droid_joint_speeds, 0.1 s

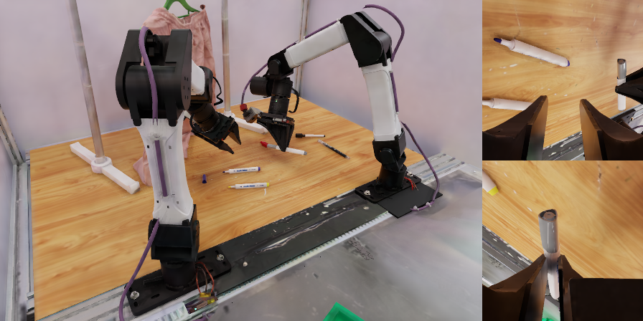R joints 24 111 81 -65 -26 -7, 243 -116 67, -27 37 -89, 44 -77 -46, 12. L joints -34 92 60 -25 15 -56, 275 36 100, 29 -51 -81, 21 -79 58, 30. Camera -422 409 532, 74 -43 -52, -50 -86 0

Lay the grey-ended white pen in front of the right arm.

[-0.22, -0.25, -0.30, 0.09, 0.39, 0.03, 1.00, 0.08, 0.37, 0.54, -0.65, -0.10, 0.68, 0.65]
